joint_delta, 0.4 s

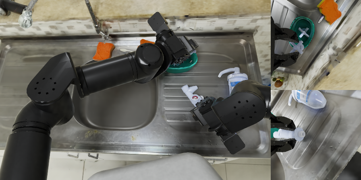R joints 94 -130 -77 -119 58 -43 63, 404 -158 50, 39 -1 -92, -54 81 -24, 24. L joints 95 170 82 -73 161 -13 48, 611 -118 117, 48 -31 -82, 38 -77 52, 31. Camera 145 -8 852, 38 11 -92, 4 -99 -10

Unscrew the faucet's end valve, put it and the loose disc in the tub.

R518492508513524511489476 L541507513525472511488469
